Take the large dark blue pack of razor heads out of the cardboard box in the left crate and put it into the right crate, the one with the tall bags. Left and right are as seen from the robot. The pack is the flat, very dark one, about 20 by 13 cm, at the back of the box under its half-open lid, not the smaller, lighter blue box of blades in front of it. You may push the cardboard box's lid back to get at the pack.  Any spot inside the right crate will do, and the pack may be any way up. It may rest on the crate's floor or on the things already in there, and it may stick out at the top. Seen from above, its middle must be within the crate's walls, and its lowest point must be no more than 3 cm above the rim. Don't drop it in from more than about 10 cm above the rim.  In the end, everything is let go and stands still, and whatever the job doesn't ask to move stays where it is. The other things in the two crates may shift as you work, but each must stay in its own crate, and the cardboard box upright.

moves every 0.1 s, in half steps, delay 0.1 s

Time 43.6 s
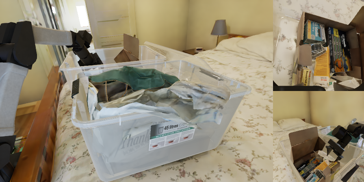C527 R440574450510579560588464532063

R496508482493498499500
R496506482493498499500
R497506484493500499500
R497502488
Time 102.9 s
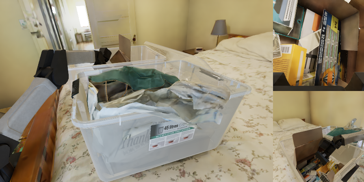C527 R462598461520582554580454539041

R531504510508504492500
R529502511508504492500
R525502513508502492500
R521502513506502493500
R518504507504502494500
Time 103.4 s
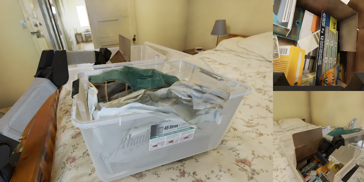C527 R463598462521580556579453538041

R514502502
R513502501
R513504499
R510502498
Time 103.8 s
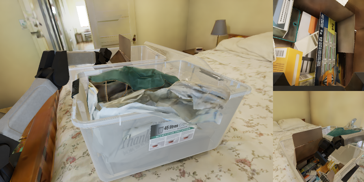C527 R464598463521579557579451538041

R507502497
R506502495
R505502496
R505502496
